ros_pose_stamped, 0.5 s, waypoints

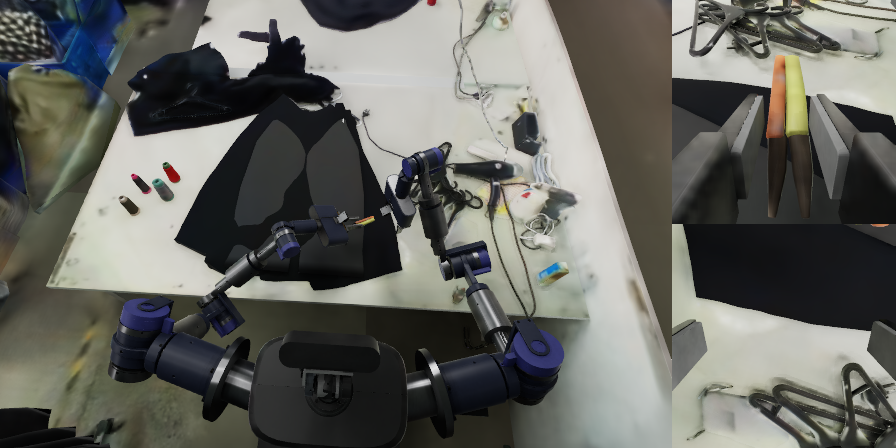R 539 -185 181, 0 0 -100, 93 37 0, 89. L 530 -56 160, 39 -79 -48, -90 -44 1, 25. Camera -99 -10 1327, 47 2 -88, 7 -100 1
right_pose: {position: {x: 0.5387, y: -0.1849, z: 0.1812}, orientation: {x: -0.561, y: -0.828, z: 0.002, w: 0.001}}
right_gripper: {position: 0.0887}
left_pose: {position: {x: 0.5298, y: -0.0557, z: 0.1604}, orientation: {x: 0.731, y: -0.451, z: 0.433, w: 0.274}}
left_gripper: {position: 0.0248}

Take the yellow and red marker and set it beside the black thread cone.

right_pose: {position: {x: 0.5345, y: -0.2879, z: 0.1930}, orientation: {x: -0.602, y: -0.798, z: 0.000, w: 0.000}}
right_gripper: {position: 0.0896}
left_pose: {position: {x: 0.5749, y: 0.0769, z: 0.1626}, orientation: {x: 0.776, y: -0.373, z: 0.456, w: 0.226}}
left_gripper: {position: 0.0000}
